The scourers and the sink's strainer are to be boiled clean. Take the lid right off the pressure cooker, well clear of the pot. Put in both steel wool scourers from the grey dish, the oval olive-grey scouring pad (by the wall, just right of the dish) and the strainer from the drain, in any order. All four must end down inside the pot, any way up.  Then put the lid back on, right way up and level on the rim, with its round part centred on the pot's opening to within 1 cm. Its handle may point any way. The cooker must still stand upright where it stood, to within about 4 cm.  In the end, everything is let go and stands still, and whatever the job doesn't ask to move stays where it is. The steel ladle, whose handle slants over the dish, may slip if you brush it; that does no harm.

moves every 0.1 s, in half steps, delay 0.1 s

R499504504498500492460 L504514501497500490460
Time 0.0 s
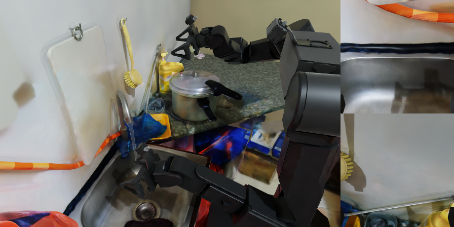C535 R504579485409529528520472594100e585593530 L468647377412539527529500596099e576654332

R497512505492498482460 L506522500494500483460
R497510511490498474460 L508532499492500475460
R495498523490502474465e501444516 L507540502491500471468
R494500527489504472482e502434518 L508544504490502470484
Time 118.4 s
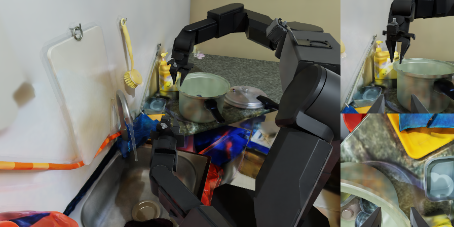C535 R510621480486599493408490537027e575553531 L502613410511475596599499488025e530620296

R553466521493520511500
R556474524494520506500
R558476523494520506500
R557476528494520506500
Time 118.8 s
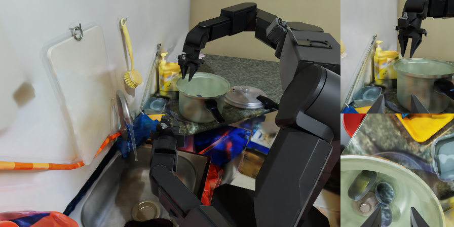C535 R522617486480598491417488554027e593552535 L502613410511475596599499488025e530620296

R560482529493520504500
R560486531493520504500
R565490534493520504500
R538490521497514503500
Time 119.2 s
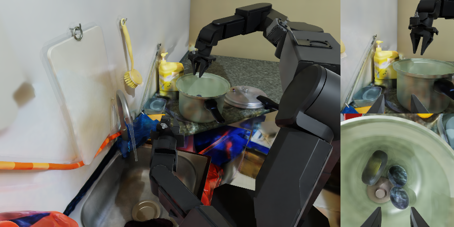C535 R533615492478597490425489565027e608553537 L502613410511475596599499488025e530620296

R538492519496512501500
R547496523494514502500
R565498538494522500500
R547498527496516499500
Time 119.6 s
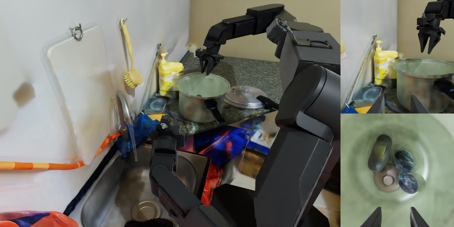C535 R543615498476597490433491573027e622554536 L502613410511475596599499488025e530620296

R543500522496512499500
R553502527494516500500
R569502539492524501500
R548500526496516499500
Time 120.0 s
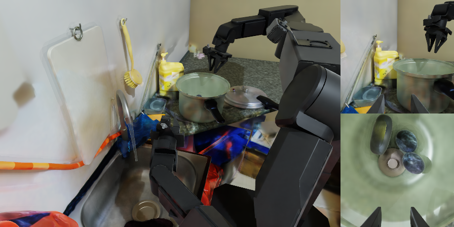C535 R554615505475596490443494582027e638555532 L502613410511475596599499488025e530620296

R543502522496510499500
R550506526496510499500
R566510542496518499500
R548508533496514499500
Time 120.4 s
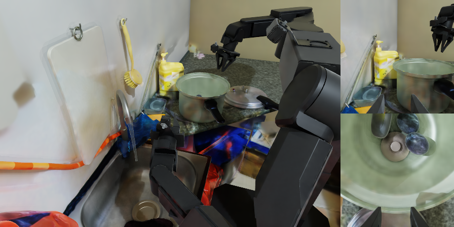C535 R563616508474596489447496585027e649555528 L502613410511475596599499488025e530620296

R545514534497512497500
R553518540499508498500
R570522549497512497500
R551518540499512496500
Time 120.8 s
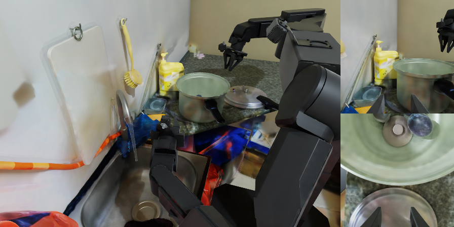C535 R572617513474596487450498587027e660556522 L502613410511475596599499488025e530620296

R546522540501508497500
R554528537
R572534548499510496500
R550524538499510496500
